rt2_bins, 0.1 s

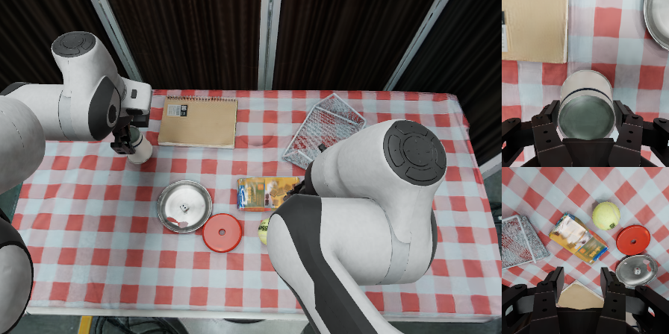R 403 -143 259, 24 20 -95, -64 77 0, 40. L 596 243 98, -1 1 -100, -100 0 1, 55. Camera 171 -43 896, 40 -1 -92, -1 -100 0

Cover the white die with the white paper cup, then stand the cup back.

0 128 128 128 128 128 128 136 129 129 125 128 128 128 89
